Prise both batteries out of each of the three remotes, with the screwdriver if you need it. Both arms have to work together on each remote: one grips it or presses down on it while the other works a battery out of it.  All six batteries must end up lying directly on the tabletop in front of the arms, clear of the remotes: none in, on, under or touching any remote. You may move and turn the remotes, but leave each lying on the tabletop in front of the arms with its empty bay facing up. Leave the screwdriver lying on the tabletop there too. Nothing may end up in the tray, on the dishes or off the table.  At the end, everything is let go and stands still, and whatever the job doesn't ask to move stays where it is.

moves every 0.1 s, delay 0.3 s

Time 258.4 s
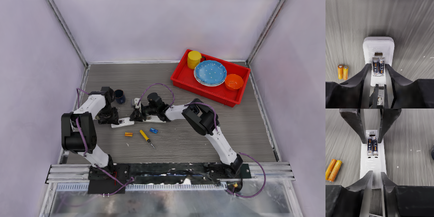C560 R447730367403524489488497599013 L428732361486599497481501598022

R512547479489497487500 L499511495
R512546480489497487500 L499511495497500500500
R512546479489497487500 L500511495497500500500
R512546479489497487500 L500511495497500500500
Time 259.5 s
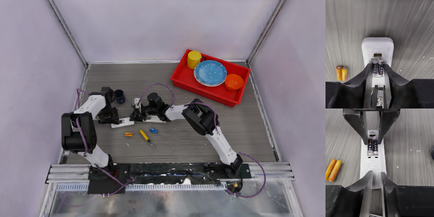C560 R447730367403524489488497599013 L428733361487599497481500598018

R512546479489497487500 L500500496497500500504
R512546479489497487500 L500488497498500500500
R512546479489497487500 L500477498
R512546480489497487500 L500466499
R512546480489497487500 L500469500
R512546479489497487500 L500477498
R512546479489497487500 L500486496
R512546479489497487500 L500490497
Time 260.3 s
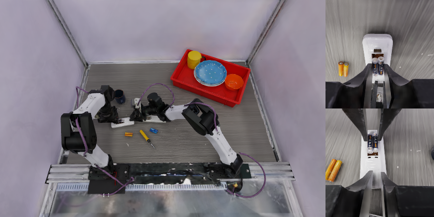C560 R447730367403524489488497599013 L428729362486599496481501598018

R512546479489497487500 L500490500
R512546480489497487500 L500490501
R512547479489497487500 L500490502
R512546480489497487500 L500492502
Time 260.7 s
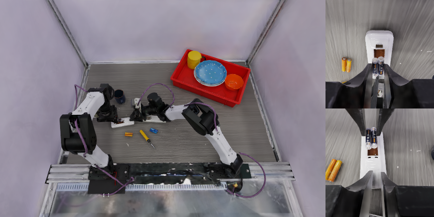C560 R447730367403524489488497599013 L428726361486599494481503598018

R512546479489497487500 L500496501
R512546479489497487500
R512546480489497487500
R512546480489497487500
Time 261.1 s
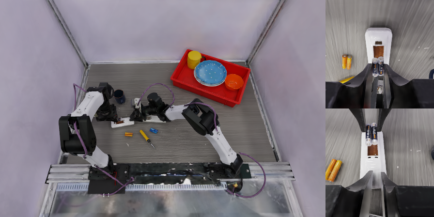C560 R447730367403524489488497599013 L428724361486599496481501598018

R512546480489497487500
R512546479489497487500 L494503487
R512546479489497487500 L487504474
R512546480489497487500 L485505468
R512546480489497487500 L484507461
R512546480489497487500 L486509463499503500500
R512546479489497487500 L487512464498504500500
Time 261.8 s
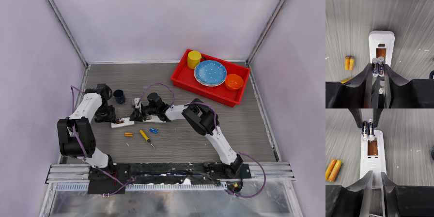C560 R447730367403524489488497599013 L426723357487599496478501598018

R512546479489497487500 L490518472498504500500
R512546480489497487500 L493522481499504500500
R512546480489497487500 L496526486499504500500
R512546479489497487500 L498521492499504500500
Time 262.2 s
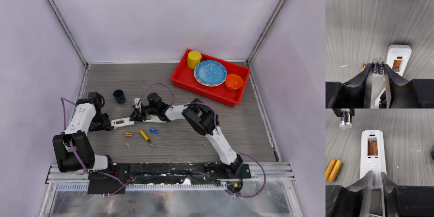C560 R447730367403524489488497599013 L421724348487599497477500597018

R512546479489497487500 L499518498501503500500
R512546479489497487500 L499516501501503500500
R512546479489497487500 L500518499
R512546480489497487500 L500518498
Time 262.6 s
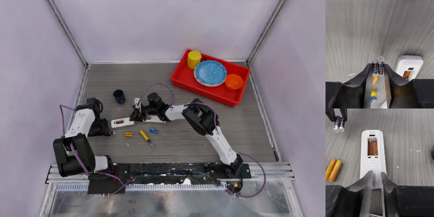C560 R447730367403524489488497599013 L419729342487599495478502598018

R512546479489497487500 L501519497
R512546479489497487500 L501520497
R512546479489497487500 L501519496
R512546480489497487500 L501516496
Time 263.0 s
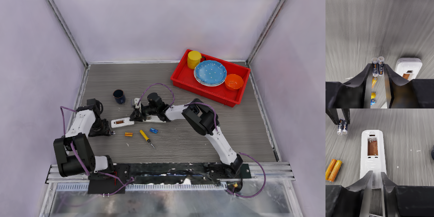C560 R447730367403524489488497599013 L419731343486599497479500598018

R512546480489497487500 L501513496
R512546479489497487500 L501511496
R512546479489497487500 L501511495498502499500
R512546480489497487500 L501509495
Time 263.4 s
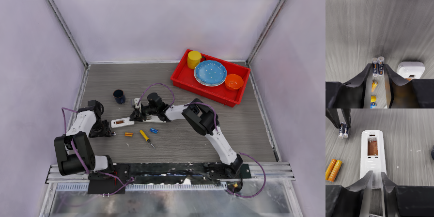C560 R447730367403524489488497599013 L419733343486599497479500598018

R512546479489497487500 L501505498
R512546479489497487500 L501502500
R512546479489497487500
R512546479489497487500
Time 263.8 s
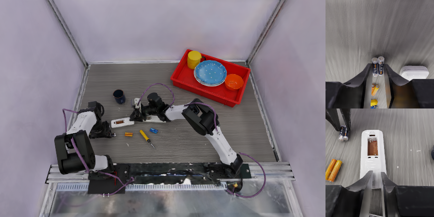C560 R447730367403524489488497599013 L419736342487599496480501598018

R512546480489497487500
R509535484492498490500 L502500499499500500516
R506523489495498494500 L502500499499500500516
R503512494497499497500 L501500499499500500513
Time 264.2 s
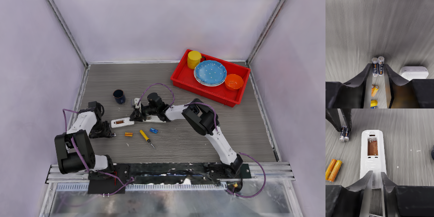C560 R447730367403524489488497599013 L419736342487599497481500598018

R500501499500500500500
R500487499 L501485499
R500472498 L501471499
R503458497500499499536 L501451500
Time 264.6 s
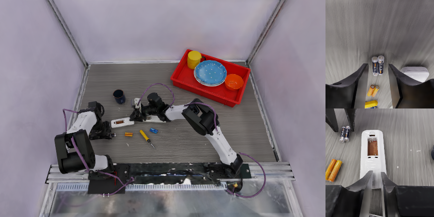C560 R447730367403524489488497599013 L419736342487599497481501598033

R505443497500499500536 L499436505
R518432499501498502526 L500428502
R531427503503498504500 L501427495
R535438504503498504500 L502449490497499499500
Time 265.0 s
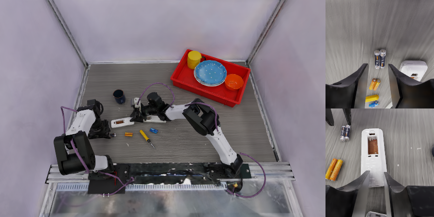C560 R448729366404526489489500599036 L419729342487599496481502598033

R531455501502496503500 L503470488497499499500
R521470495501494502500 L503488487496499499500
R514480489501493501500 L503493491
R511481487501493501500 L501493497
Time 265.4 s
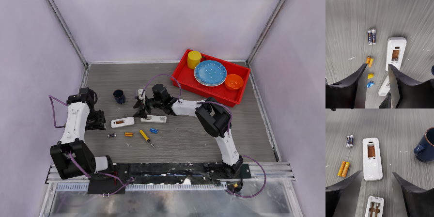C560 R455714369404526493492499600049 L418711346486599499481498598033

R509475488502493503500 L501493500
R509470491504493504500 L500493501
R510469493504494505500 L500494503
R510471493504494504500 L500495503
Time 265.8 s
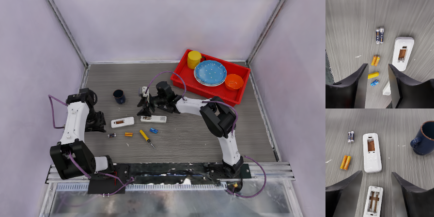C560 R460712370404527493493502600049 L419710342487599494481504598033

R508474492504494504500 L500498502
R505476491504494504500
R503478490503494504500
R502479490503494504500
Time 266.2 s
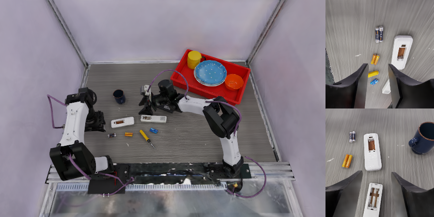C560 R463709370404527493493501600049 L419709342487599496480502598033

R501478491503494504500
R501478491503494504500
R501479493503495504500
R500485495503496503500
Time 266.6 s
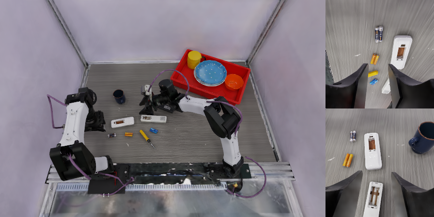C560 R464709370404527492492501600049 L419708342487599496480502598033

R500493498
hold
R500503502
R499503502
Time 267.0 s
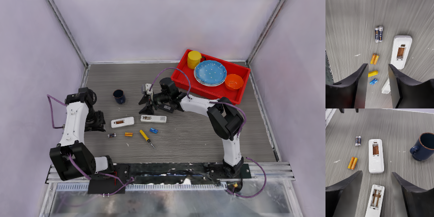C560 R464703368404524489488498599049 L419708342487599496480502598033

R499502503
R499502502
R499502502
R499502502
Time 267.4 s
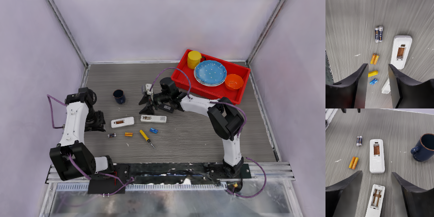C560 R464703368404524487486498599049 L419708342487599496480502598033

R499501502
R499501502
R499501502
R499502502
R499502502
R499503501
R499503501
R500504501
R500504501
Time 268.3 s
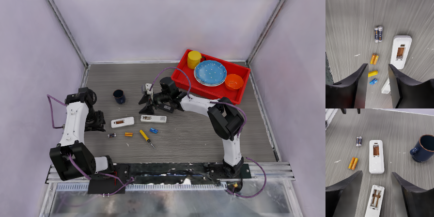C560 R464702368404523487486497599049 L418708343487599496480501598033

R500503500
hold
hold
hold
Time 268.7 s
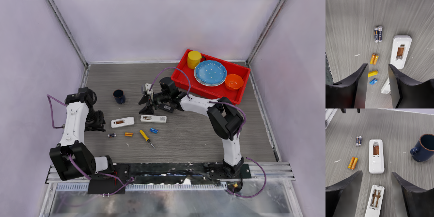C560 R464703368404524487486498599049 L418708343487599496480501598033

hold
hold
hold
hold
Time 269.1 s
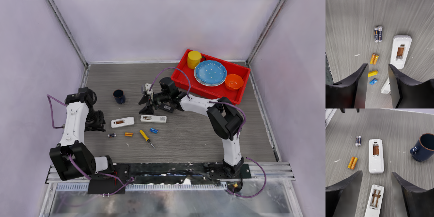C560 R464703368404524488487498599049 L418708343487599496480501598033

hold
hold
hold
hold
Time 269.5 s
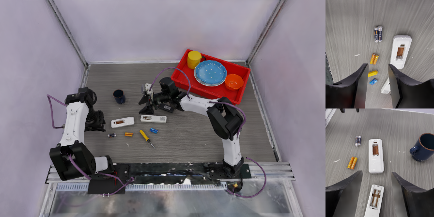C560 R464703368404524488487498599049 L418708343487599496480501598033

hold
hold
hold
hold
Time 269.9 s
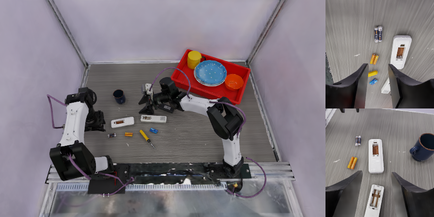C560 R464703368404524488487498599049 L418708343487599496480501598033

done
